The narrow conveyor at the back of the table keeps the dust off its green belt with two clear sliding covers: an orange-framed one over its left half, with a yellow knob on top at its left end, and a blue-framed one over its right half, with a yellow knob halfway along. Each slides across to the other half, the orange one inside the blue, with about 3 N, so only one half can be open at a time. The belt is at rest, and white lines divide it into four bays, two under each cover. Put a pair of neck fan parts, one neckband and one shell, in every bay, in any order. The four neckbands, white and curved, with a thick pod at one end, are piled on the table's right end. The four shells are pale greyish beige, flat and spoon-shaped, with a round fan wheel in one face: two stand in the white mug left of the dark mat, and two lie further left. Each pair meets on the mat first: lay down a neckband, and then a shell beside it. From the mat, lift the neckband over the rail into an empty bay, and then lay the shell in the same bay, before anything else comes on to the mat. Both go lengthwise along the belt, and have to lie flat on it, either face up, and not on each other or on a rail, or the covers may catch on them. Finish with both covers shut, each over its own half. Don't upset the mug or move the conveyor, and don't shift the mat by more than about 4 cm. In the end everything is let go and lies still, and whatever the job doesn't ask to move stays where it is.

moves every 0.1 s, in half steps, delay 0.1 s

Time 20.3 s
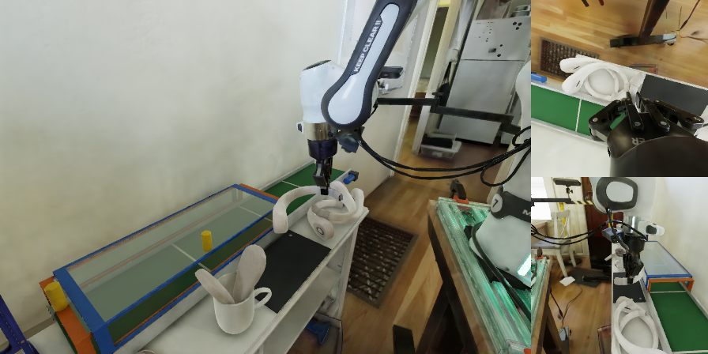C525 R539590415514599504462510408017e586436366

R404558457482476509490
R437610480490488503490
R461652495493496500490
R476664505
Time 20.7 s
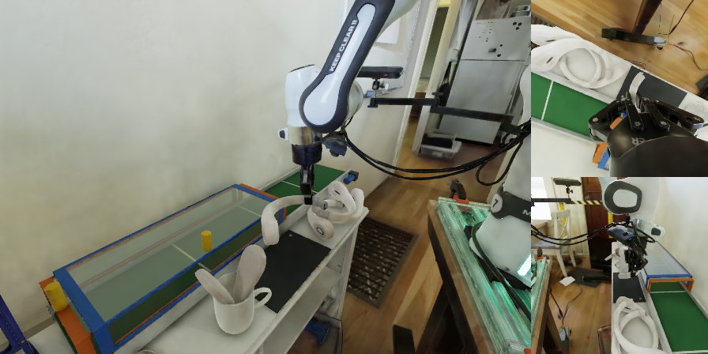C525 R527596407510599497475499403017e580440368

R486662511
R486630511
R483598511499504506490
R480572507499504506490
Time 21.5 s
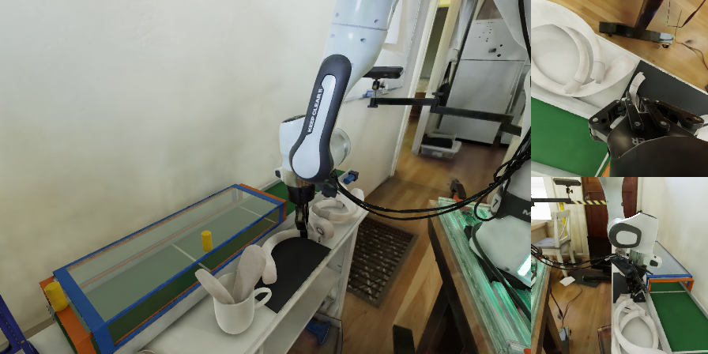C525 R526623407512599496476499403017e563458376

R494514499499504506490
R495512496499504506490
R495512496499504506490
R495512496499504506522
R496512495499504506522
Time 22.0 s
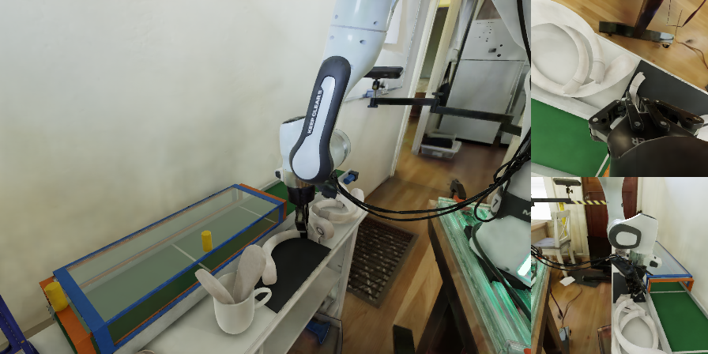C525 R526623407512599496476499403017e563459377

R498512497499504506522
R500512497498502504512
R504510499
R504508499
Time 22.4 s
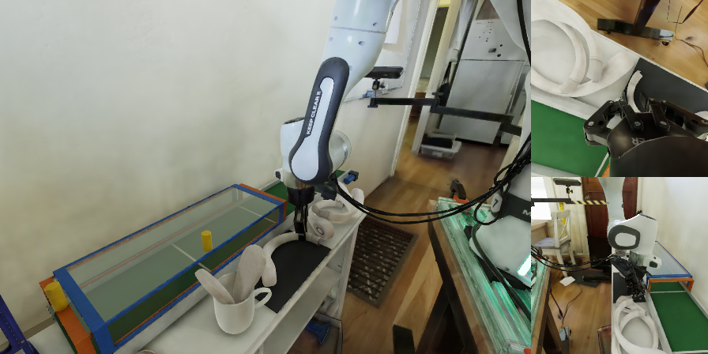C525 R525624407510599496475498403038e562459377

R503502500
hold
hold
hold
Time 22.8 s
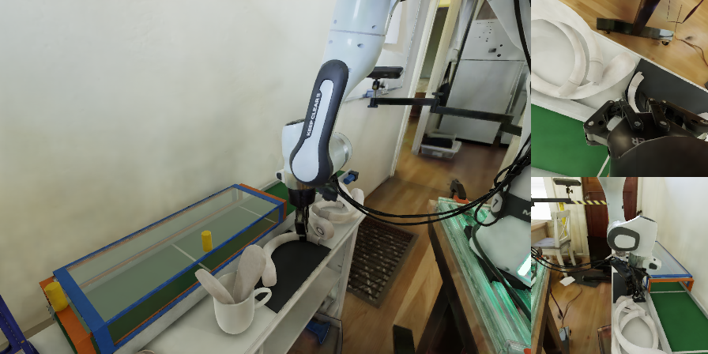C525 R526625407509599495475498403038e563459378

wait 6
R505482496
R510466493
R510424493
R508384494
R508338494500500497540
R510304493499500496540
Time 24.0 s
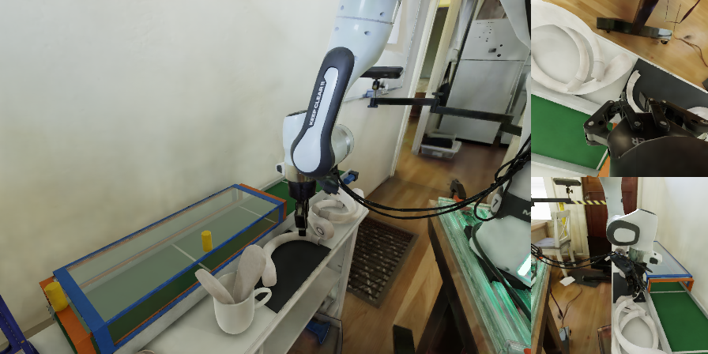C525 R525617407507600496475498403040e567454376

R506294488499500496540
R503298485499502496536
R482340456502504496526
R459380430503506498517
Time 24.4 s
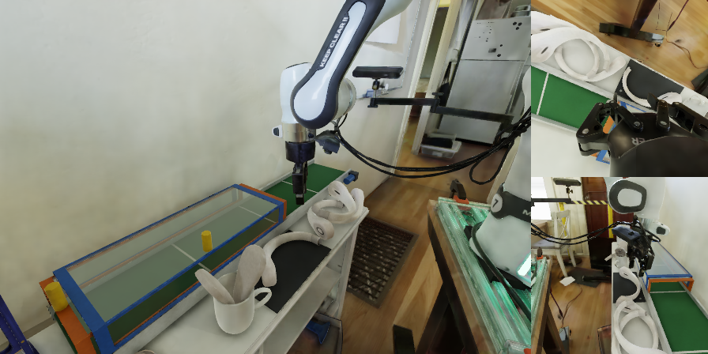C525 R522589407507600495476496403075e582439368

R432434391504508499507
R411474364506508501500
R399498351507510502500
R387506352509512506500
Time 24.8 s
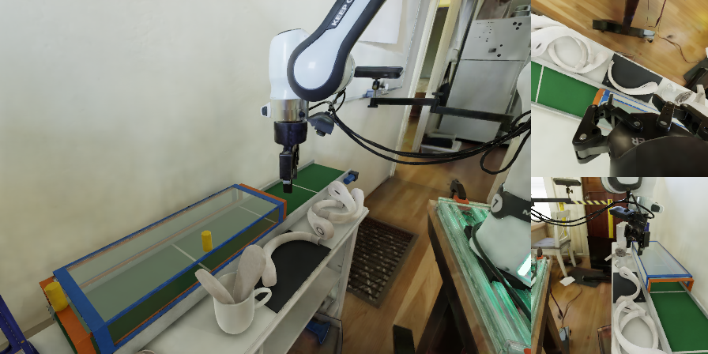C525 R511577391503600495475496403088e589434360

R375508359510514510500
R368512367511514511500
R365516369510516513500
R362518369510516513500
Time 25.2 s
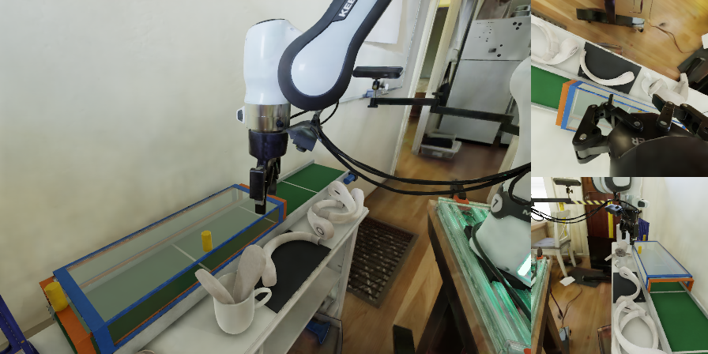C525 R494575367497600497471496404088e585435354

R361520367510516513500
R358520367511514514500
R355520364510514513500
R354522362510514513500
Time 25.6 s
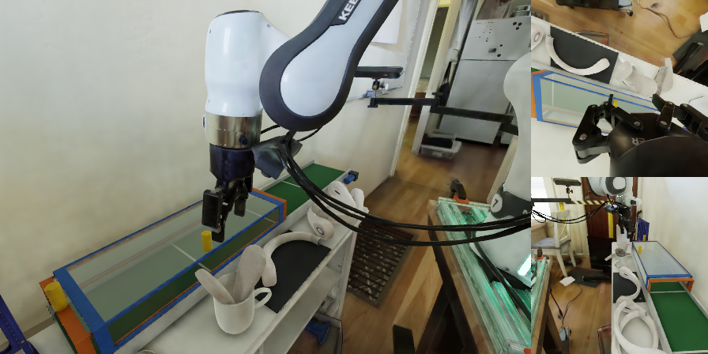C525 R476575345489599500466496406088e576440347

R353524363509514511500
R352528366510512510500
R370556393509510506500
R387582418510510503500
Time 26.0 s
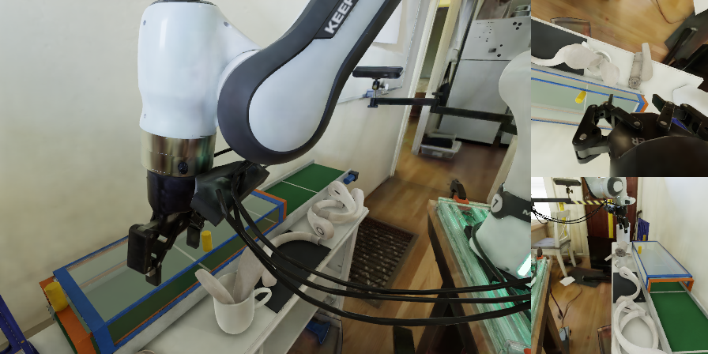C525 R457575322481598501463494407088e566449339

R412632457510508500500
R429672486510506497500
R447684503510506497500
R453680508508504501500
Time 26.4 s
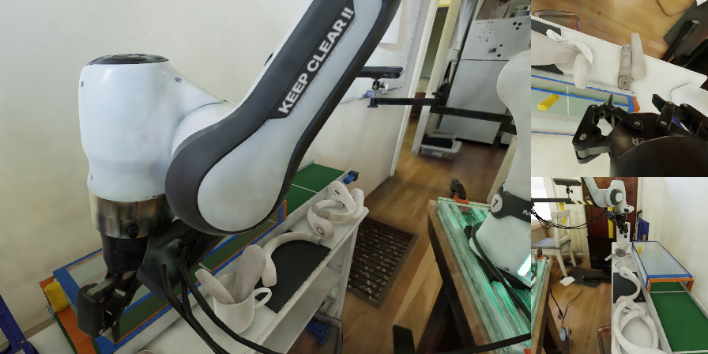C525 R448591313482598502461495408088e556462333

R465644507507504502500
R474610505507504502500
R478564504505504504500
R480532503505504504500
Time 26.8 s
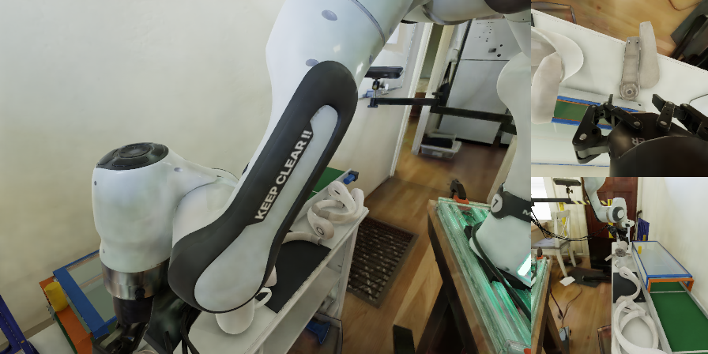C525 R446611314482598503461496408088e548477331

R482514503505504504500
R485508504507504502500
R488510504506504501500
R491512504506504501500
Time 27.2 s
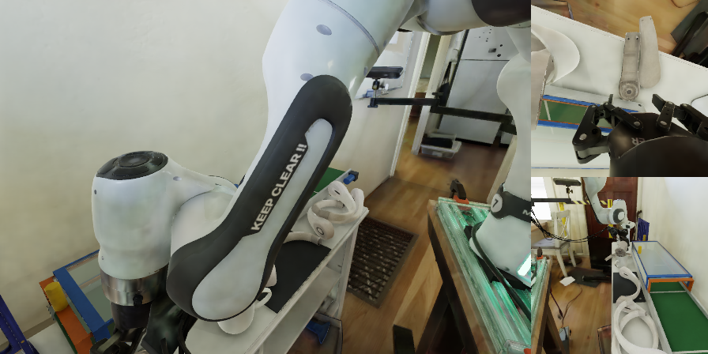C525 R444612314481598504460496408088e547479331

R495514504
R498514501
R500510500
hold
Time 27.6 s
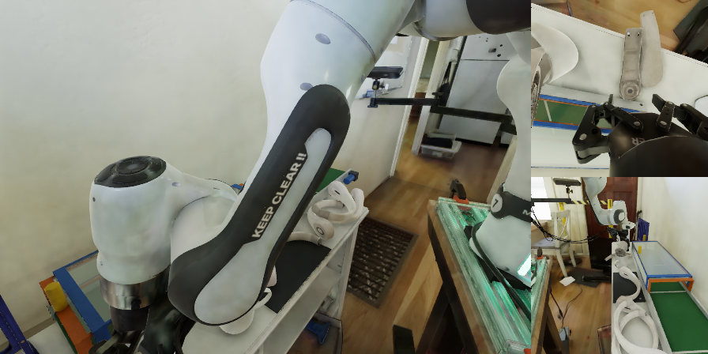C525 R443614315481598505459497409088e547481331

hold
R501496502
R501496502
R504496502
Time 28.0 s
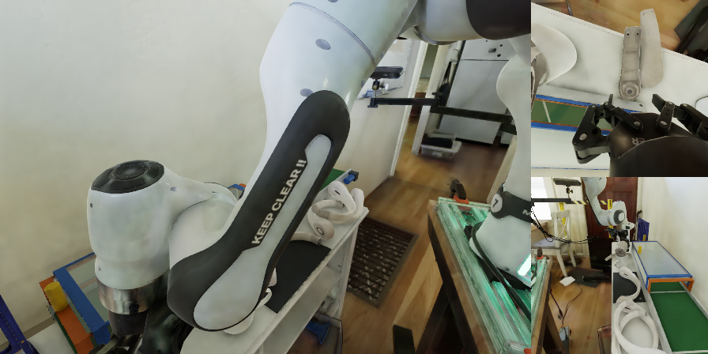C525 R443615314480598506459498409088e546482330

R503498500
R503498500
R503498500
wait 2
R494522499498498504500
R486548498499496508500
R482568499499496508500
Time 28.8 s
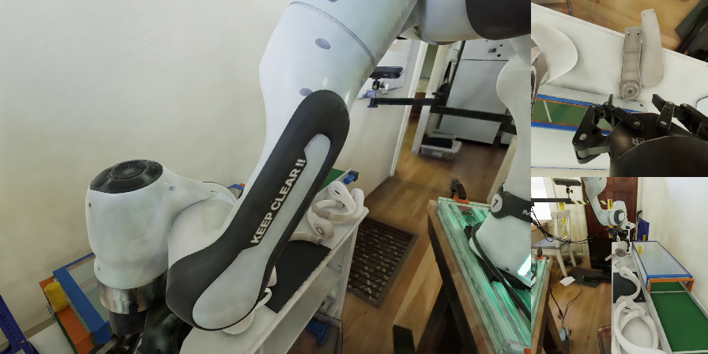C525 R443615315481598506459498409088e546482330

R474584499497496510500
R473580501497498510500
R471570502499498508500
R474546502499498508500
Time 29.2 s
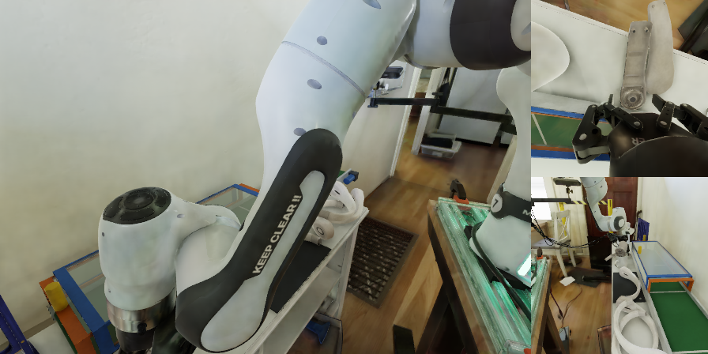C525 R443625315480598506459498409088e545489329

R476524501498498507500
R480514497498498507500
R485514497498498507500
R488514497496498505500
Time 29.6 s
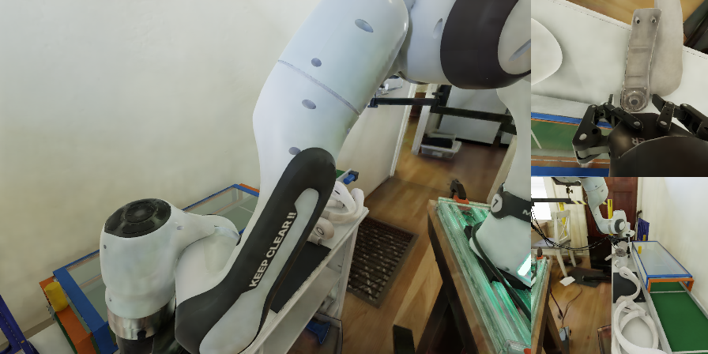C525 R442628316479598507460498409088e544492329

R488512497496498505500
R490512497496498505460
R493512498498498504460
R498512497498498501460
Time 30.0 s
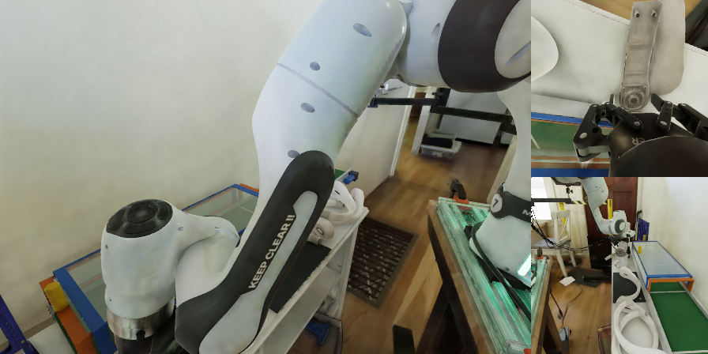C525 R440628315477597506460496409079e544493329

R502514499498500501460
R499508498498500501460
R502508499498500501460
R506496501497500500460
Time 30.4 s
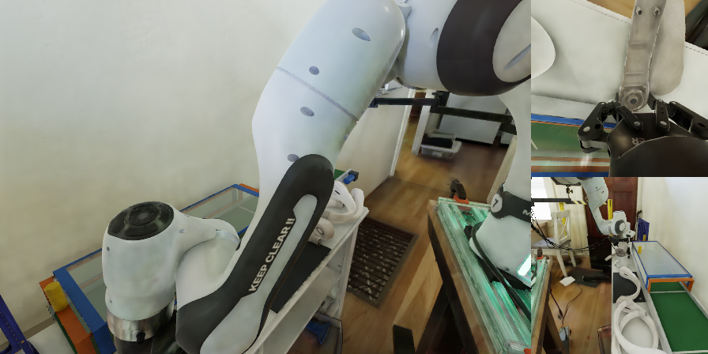C525 R440628315477597506460496408064e543494329

R508486501
R510464503
R511442501
R514414502
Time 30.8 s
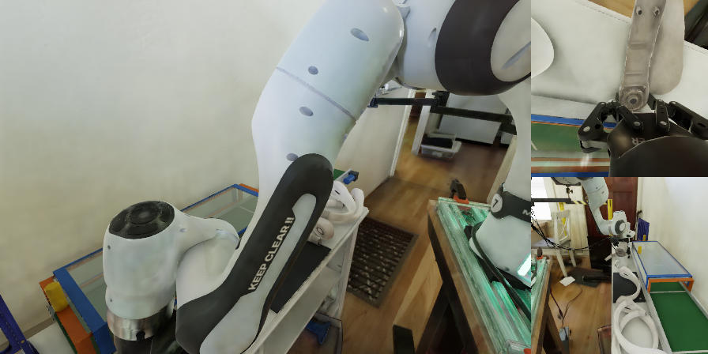C525 R439628315476597505460495409064e544493330

R517388502
R517388502
R520398503
R526424505502498493490
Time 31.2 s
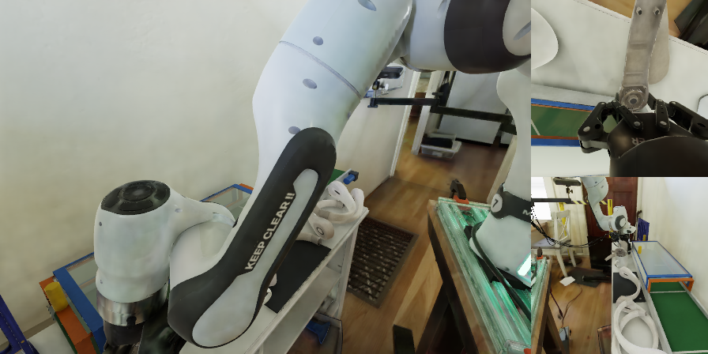C525 R437618314473596504460493409064e545488330

R529448508502500493490
R532462508504500492490
R532470508504500492490
R529470508504500492490
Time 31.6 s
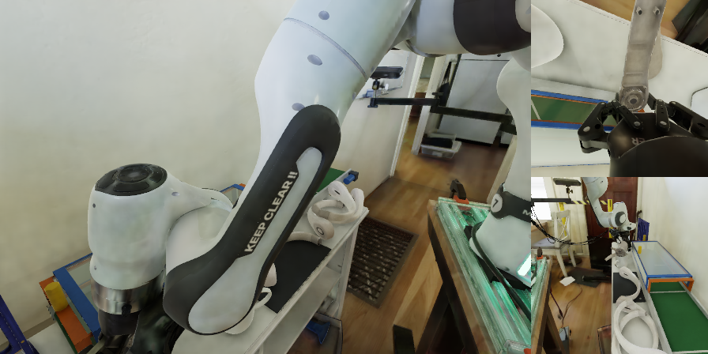C525 R437615314473596504460493409064e545484330

R526468508502500493490
R522466506502500493490
R515470503
R511478501
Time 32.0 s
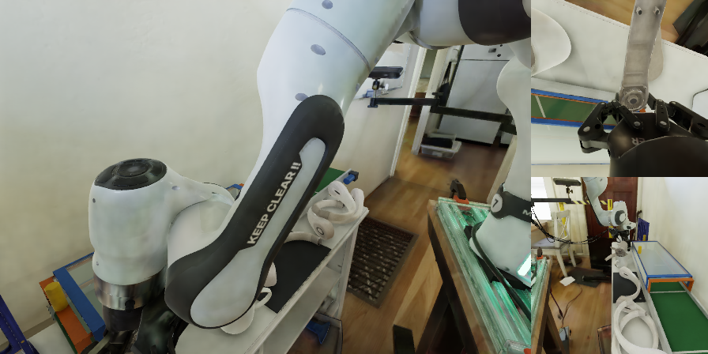C525 R439613315476597505460495409064e546482331

R504490499
hold
R499506498
R496508501
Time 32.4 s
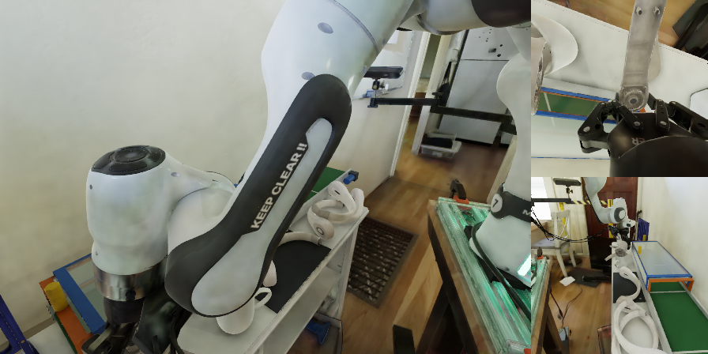C525 R441610315478597505460496408064e547479331

R493506500
R490504500
R490504500
R490504500
R492504499
R492504499
R490504497
R492504496
R493504498
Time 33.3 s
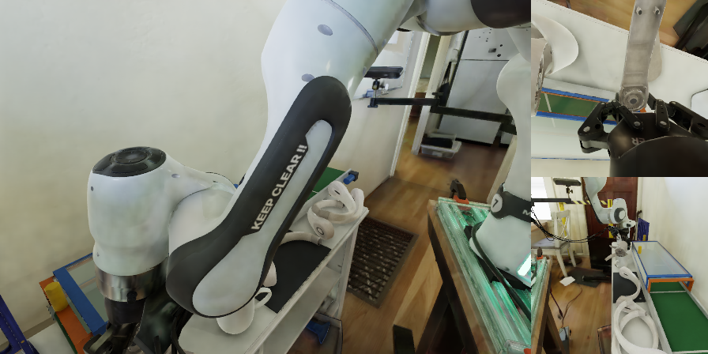C525 R441611315478597506460496408064e547479331

R496502498
hold
hold
hold
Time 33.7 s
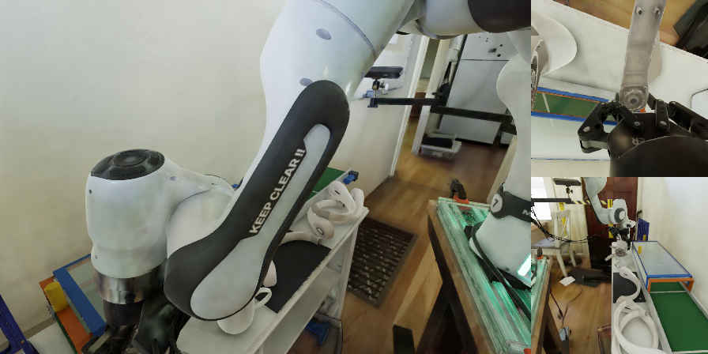C525 R440611315477597506460496408064e547480331

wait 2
R507474502
R514446505
R525396513499506498490
R540350522498514497490
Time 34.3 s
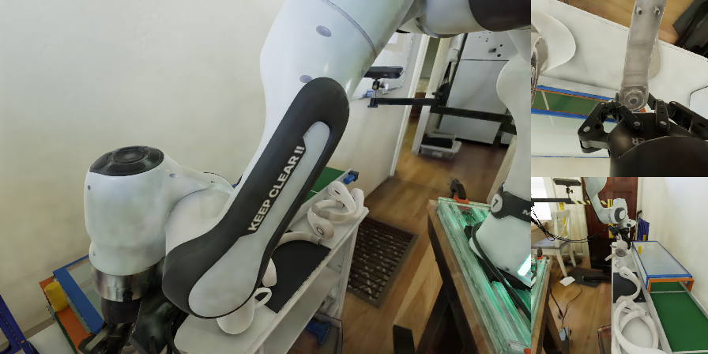C525 R439609315476597505460495409064e548478331

R572330545495528494490
R603326565494540489490
R633354592495552486490
R655386608493558485490
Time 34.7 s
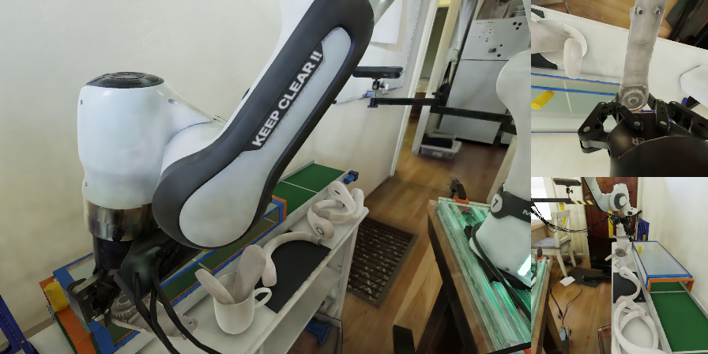C525 R441587321475597506449492414064e555464333

R673430614493564485490
R683460614492568486490
R685482610493570488490
R681492605493572490490
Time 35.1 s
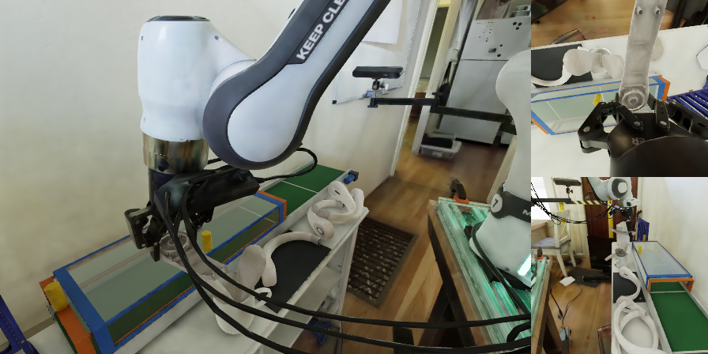C525 R461577342484598511422494438064e568447338

R672496600492574493490
R667496596494574495490
R664494596495574496490
R660494594496572498490
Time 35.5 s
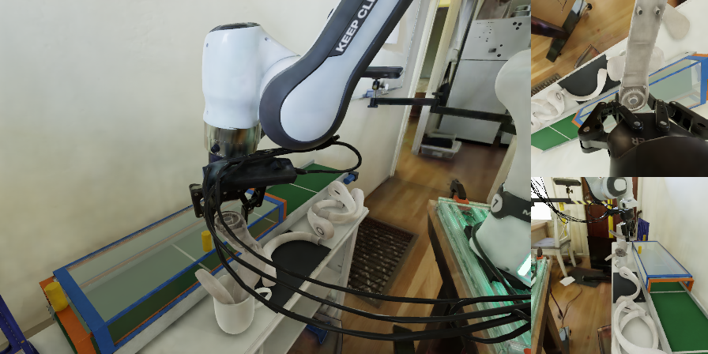C525 R479578358491599513406496466064e576440342

R657498594499570498490
R657504594500568500490
R654524589501566502490
R650542584501564502490
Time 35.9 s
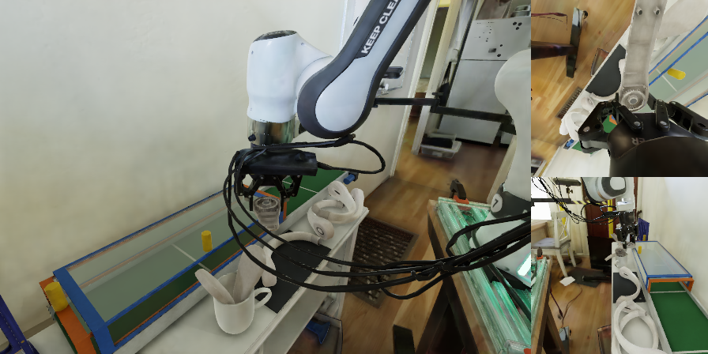C525 R499580376497599516400497502064e583436346

R639576570501560502490
R628604558501556502490
R592640551503548500490
R559670548504540499490
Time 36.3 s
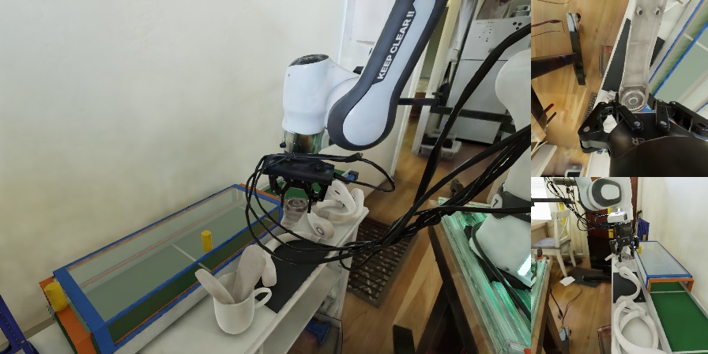C525 R518590389501598517405495532064e581437349

R532676531503526498490
R517674515502516496490
R504642502500508497490
R496610495
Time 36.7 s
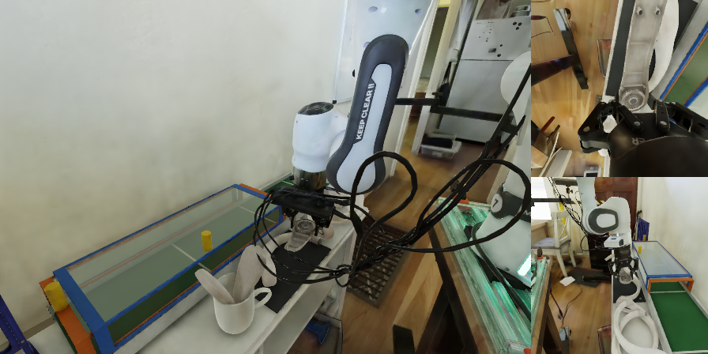C525 R524612395504598520410495543064e564450351

R493578490
R493558488496506501490
R497536487494506502490
R503522485494506502490
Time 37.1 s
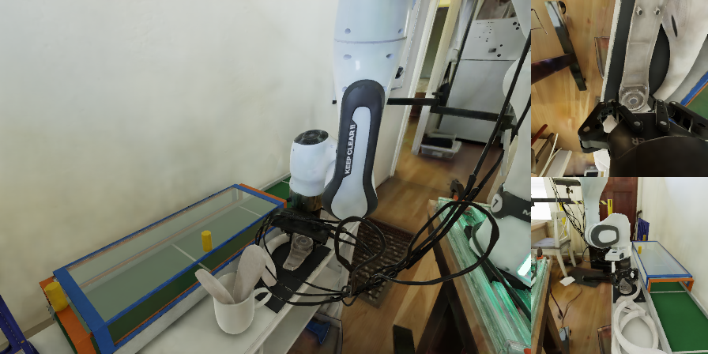C525 R524624395505598521410495543064e555461352

R506512485494504502490
R508506484494504502490
R509504483496504501490
R511504481496504501490
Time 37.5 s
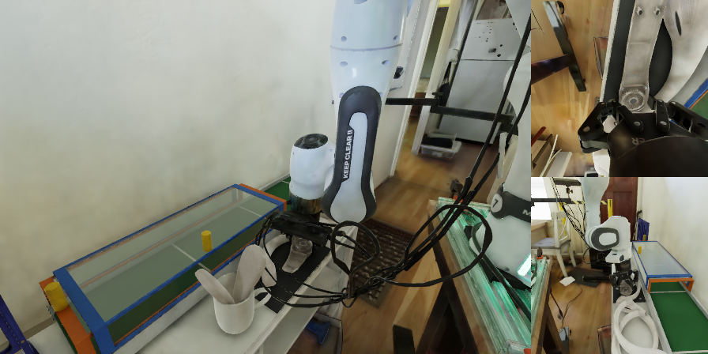C525 R523626395504598521410495543064e554463353

R511504481496504501524
R511504481496504501524
R511502481496504501524
R511502481494504499516
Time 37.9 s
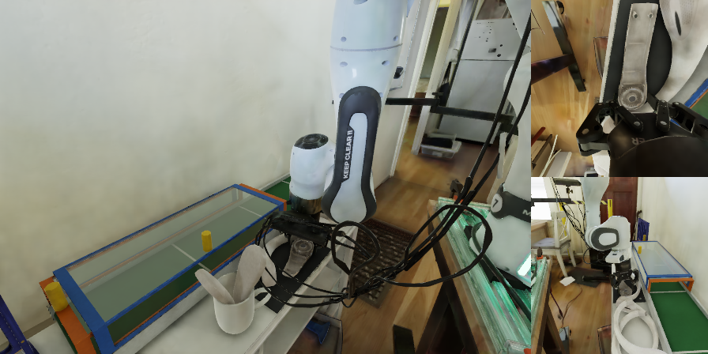C525 R523626395504598521410494543076e554463353

R511502484496504501507
R509500488
R506498495
R503496498
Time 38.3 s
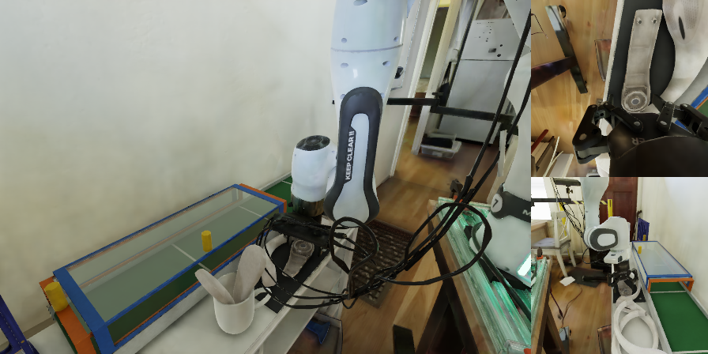C525 R525627393504598520411495545088e554463354

R499494498
R499494498
R498494497
R499494498
R500496497
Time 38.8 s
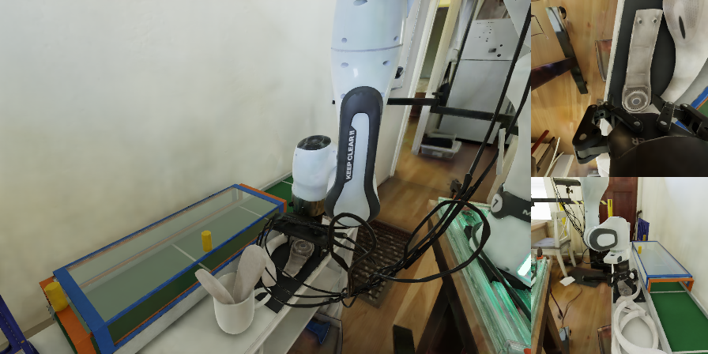C525 R525627393504598519411495545088e554463354

hold
hold
hold
hold
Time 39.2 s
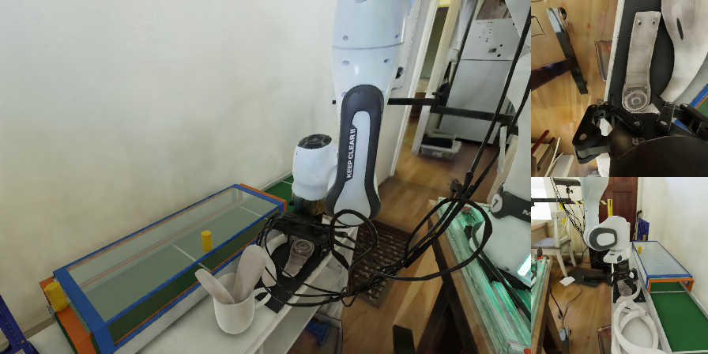C525 R525626393504598519411495545088e554462354

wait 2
R506486498
R512472496
R508448491500492497500
R501428489499484496500
R483428488500452490500
R466436486499422483500
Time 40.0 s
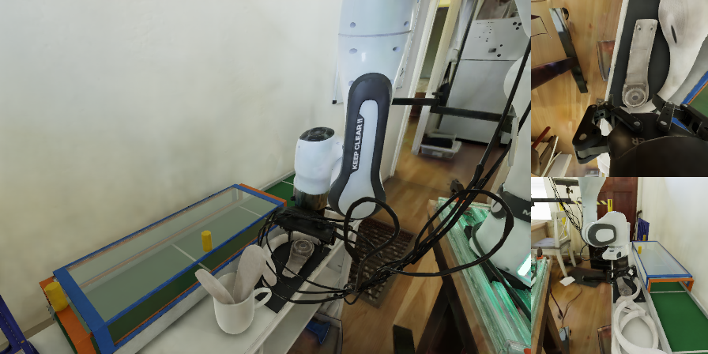C525 R524621392503598519409495541088e557457353

R464448482503398478500
R467460483503386475500
R469470483505380474500
R469476486505376471500
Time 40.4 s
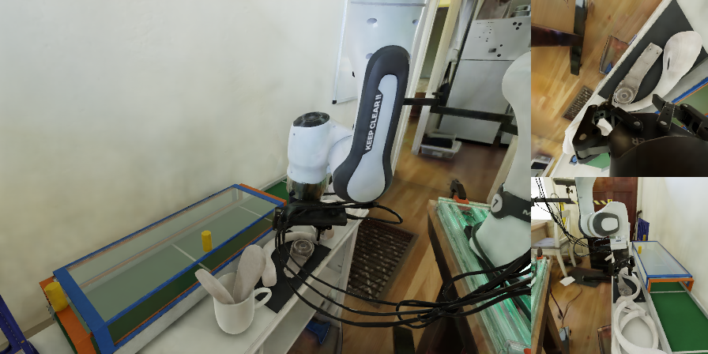C525 R520613388502598520400503493088e563451351

R470480490507376470466
R468480492507374470466
R466482491507374470470
R466482488507374467480
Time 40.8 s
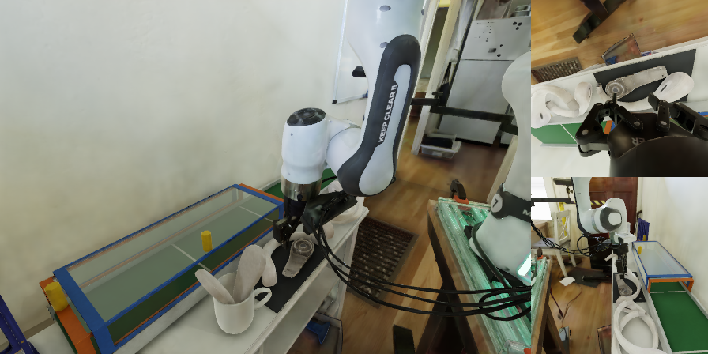C525 R516610385501597522425515436068e565449351

R466482488507374467491
R464484490507376467500
R464484492506376465500
R464484492506376465500
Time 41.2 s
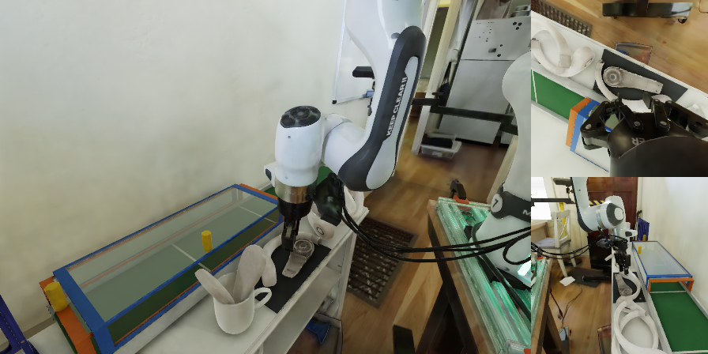C525 R512608381500597526481525405053e566448352

R461484492508376464500
R461484492508376464500
R461486489508376461500
R459486486508378461500
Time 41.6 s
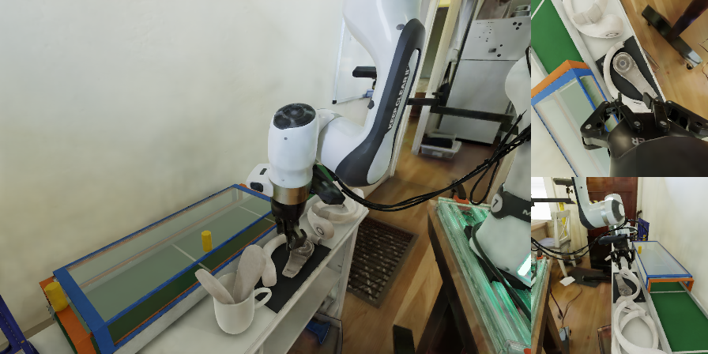C525 R508605379500596529545526414053e567447354

R458486484508378461500
R454486482508378461500
R453490481508386461500
R451492479508394464500
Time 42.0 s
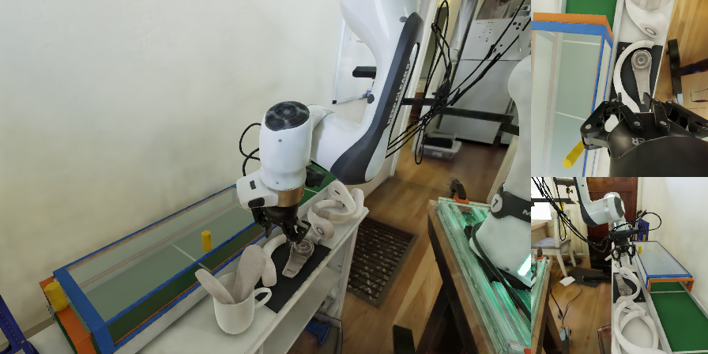C525 R503603375499595532590515458053e568446356

R453506485505420471500
R458520492504440479500
R470542497502464486500
R480562500501480489500
